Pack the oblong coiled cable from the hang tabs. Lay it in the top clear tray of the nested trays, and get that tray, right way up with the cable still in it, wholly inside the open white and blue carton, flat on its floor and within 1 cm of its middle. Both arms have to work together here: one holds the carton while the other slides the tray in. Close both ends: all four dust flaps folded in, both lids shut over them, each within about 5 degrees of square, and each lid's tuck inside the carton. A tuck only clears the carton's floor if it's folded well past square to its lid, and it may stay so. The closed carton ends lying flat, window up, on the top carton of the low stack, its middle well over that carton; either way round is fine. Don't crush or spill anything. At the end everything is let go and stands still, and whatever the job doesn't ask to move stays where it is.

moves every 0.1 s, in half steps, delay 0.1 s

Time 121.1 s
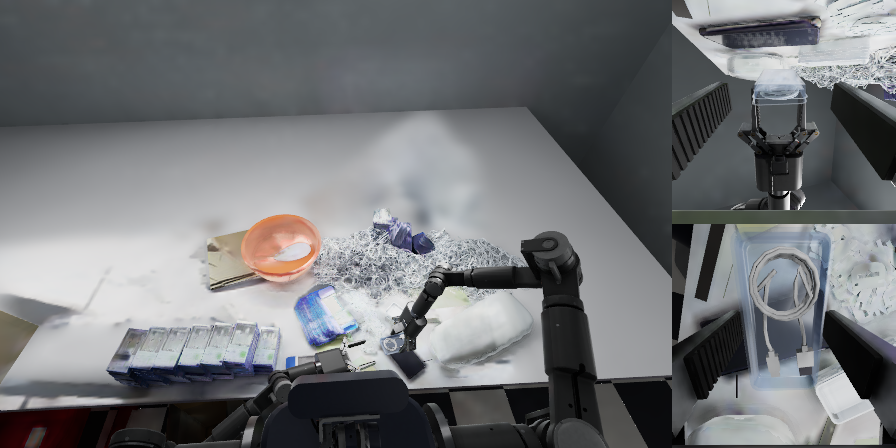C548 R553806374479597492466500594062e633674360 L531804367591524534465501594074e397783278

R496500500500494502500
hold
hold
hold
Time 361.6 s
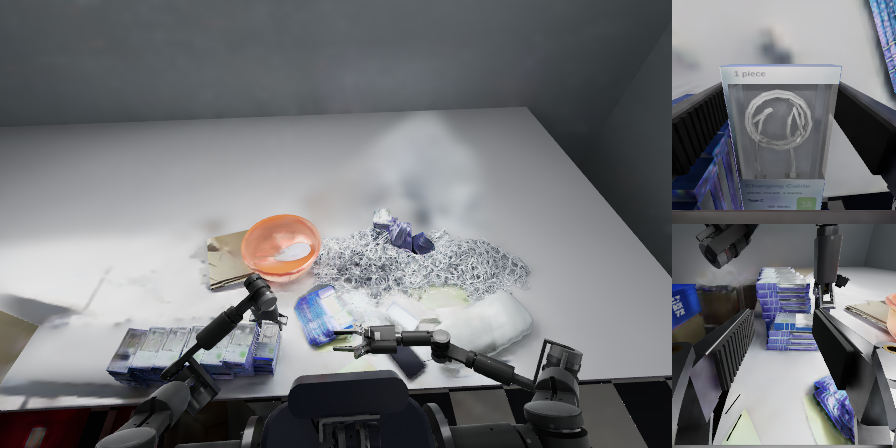C548 R496777365401511504504501600065e648754318 L439809392501600505599499490072e386753333

R500500500500500500510
hold
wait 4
L502490500
L502480502
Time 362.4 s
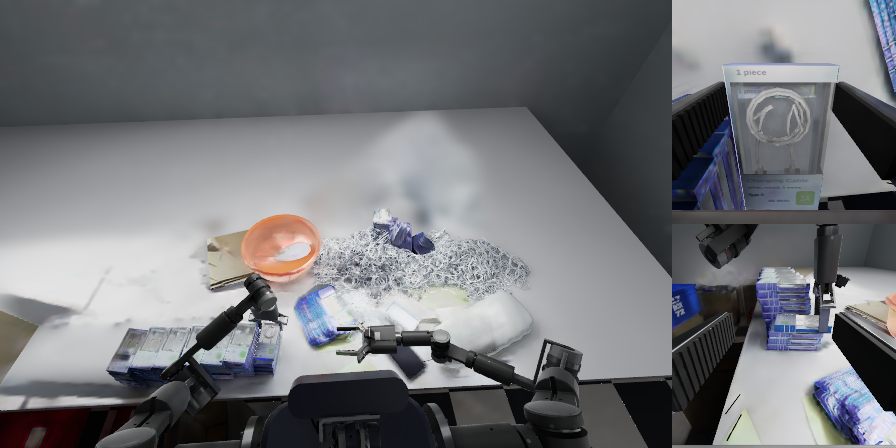C548 R496777365401511504504501600073e648754318 L438808391501600505599500489074e386753333

L502474504
L502470504
L502470504
L504472504
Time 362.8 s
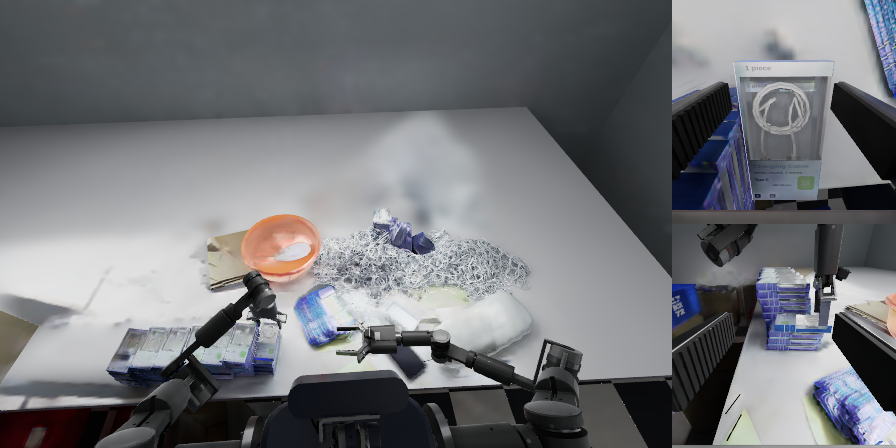C548 R496777365401511504504501600073e648754318 L438803392500600504599500489074e387751335

L504474504
L502480504
L502480504
L502480504
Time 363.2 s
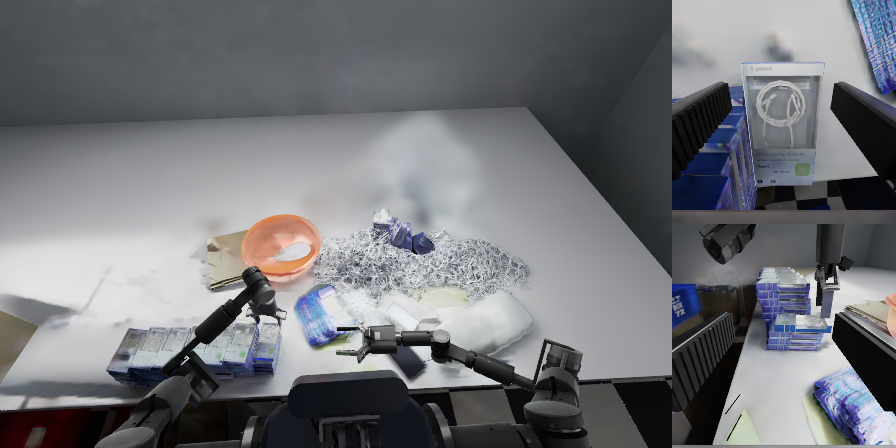C548 R496777365401511504504501600073e648754318 L438799392500600504599500490074e387749337

L502482504
L502484504
L502486504
L502486504
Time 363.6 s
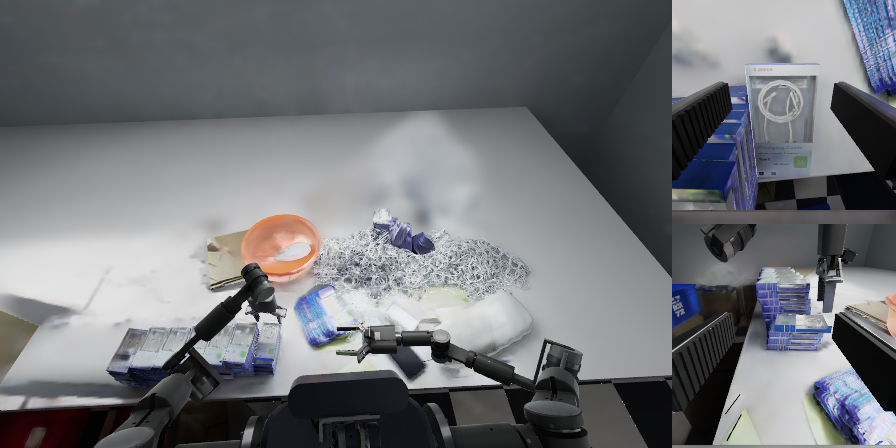C548 R496777365401511504504501600073e648754318 L438796393500600505599500489074e388748338

L502488504
L502488502
L502490502
L502492502
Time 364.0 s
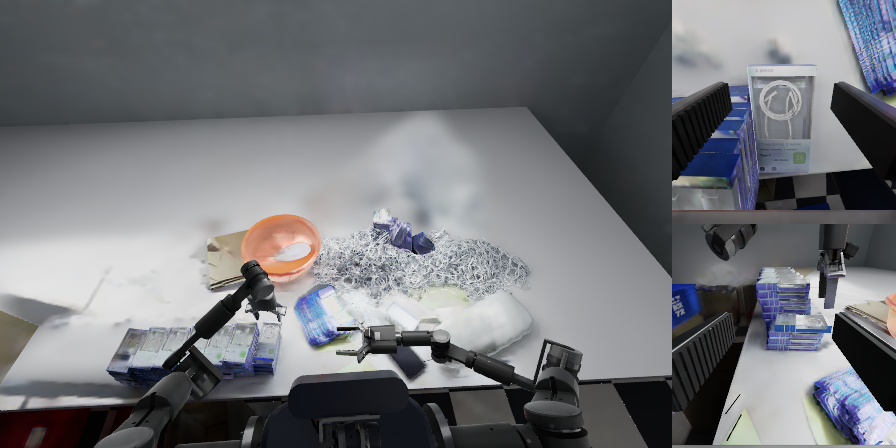C548 R496777365401511504504501600073e648754318 L439794393500600505599500489074e388747339

L502492502
L502492502
L502492502
L500494502
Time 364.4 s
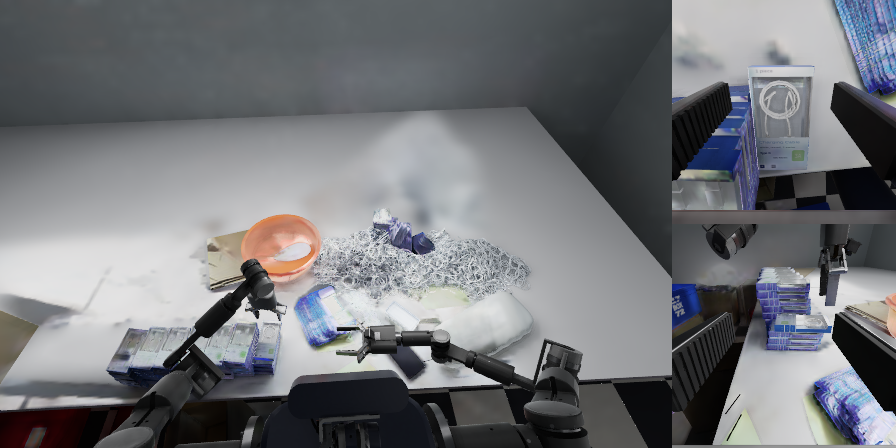C548 R496777365401511504504501600073e648754318 L439792393500600505599500489074e389746340

L500494502
L500494502
L502494502
L502494500
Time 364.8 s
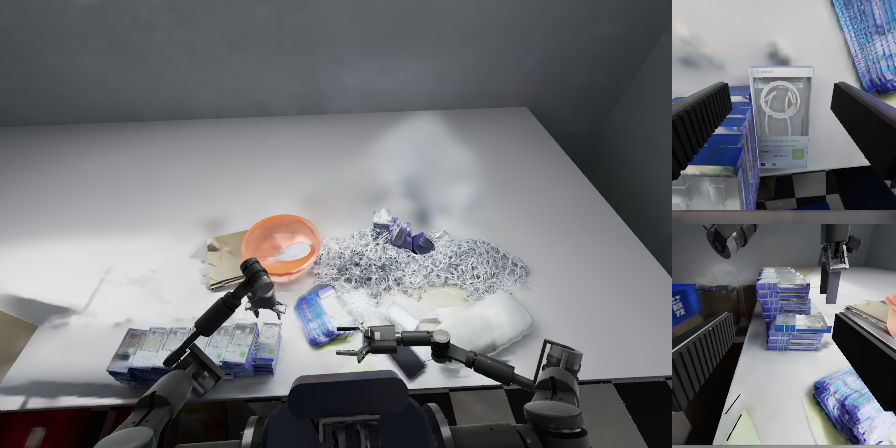C548 R496777365401511504504501600073e648754318 L439791394501600505599500489074e389745340

L502494500
L502494502
L500494502
L500496502
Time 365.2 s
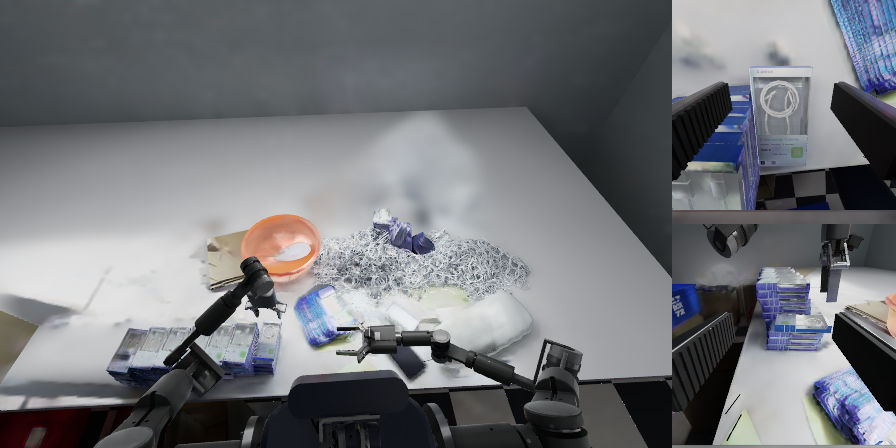C548 R496777365401511504504501600073e648754318 L439790394500600505599500489074e389745340

L500496502
L502496500
hold
hold
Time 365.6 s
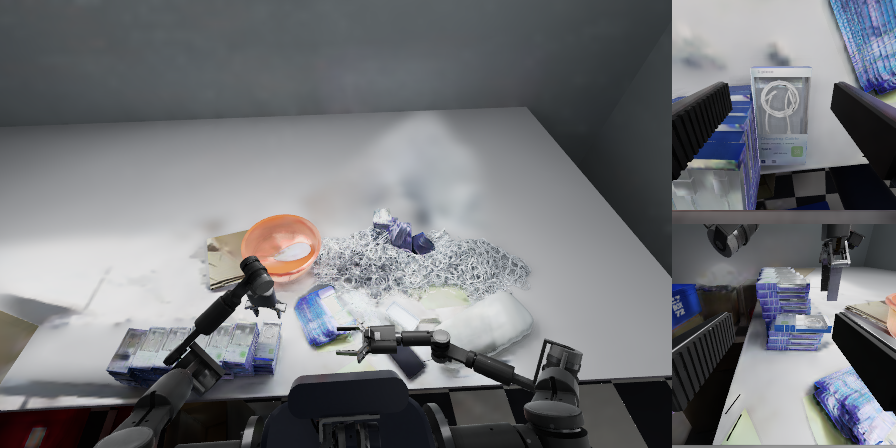C548 R496777365401511504504501600073e648754318 L439789394500600505599500490074e389745341

hold
hold
hold
hold
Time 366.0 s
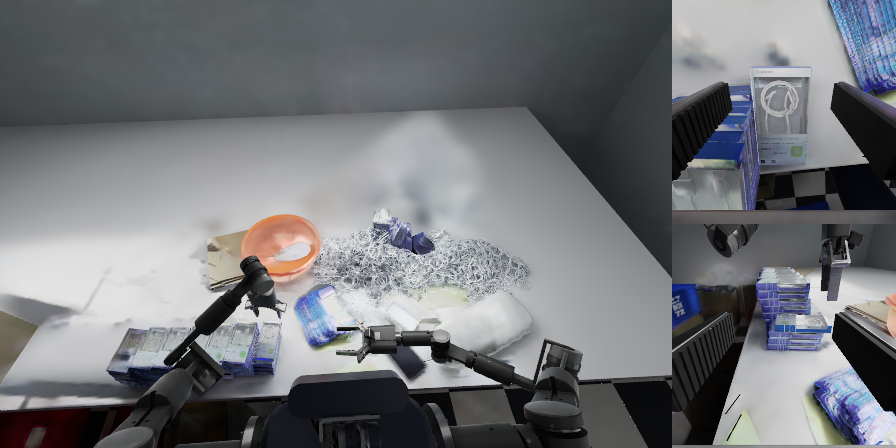C548 R496777365401511504504501600073e648754318 L439789394501600505599500490074e389745341

hold
hold
hold
hold
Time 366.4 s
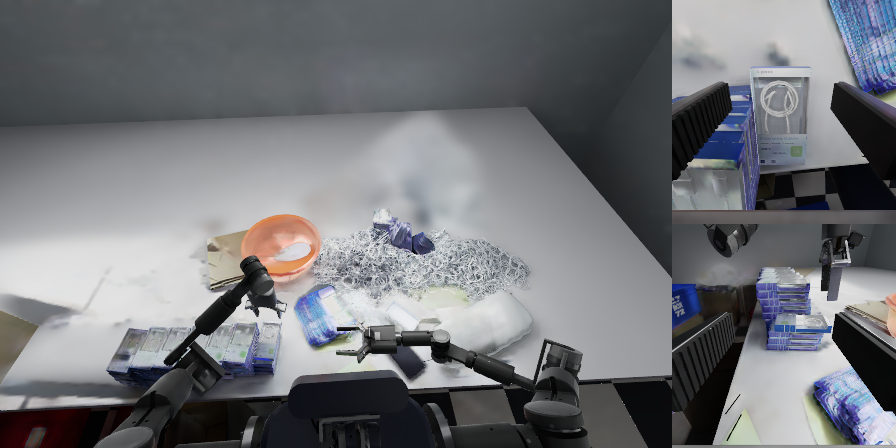C548 R496777365401511504504501600073e648754318 L439789394501600505599500490074e389745341

hold
hold
hold
hold
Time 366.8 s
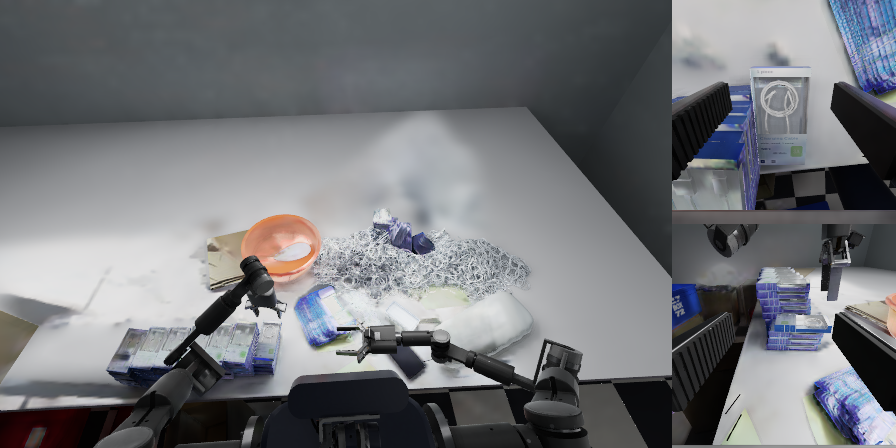C548 R496777365401511504504501600073e648754318 L439789394501600505599500490074e389745341

done
